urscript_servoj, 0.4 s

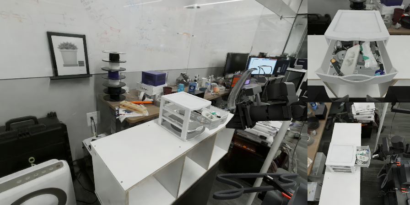R joints -24 68 25 13 -23 -13, 319 -81 134, 89 3 -45, 3 -100 0, 33. Camera 110 530 430, 71 -60 -37, -62 -78 8
servoj([-0.4244, 1.1825, 0.4361, 0.2339, -0.4039, -0.2206])
rq_move(140)

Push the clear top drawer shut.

servoj([-0.4096, 1.2055, 0.4597, 0.2316, -0.3864, -0.2177])
rq_move(135)
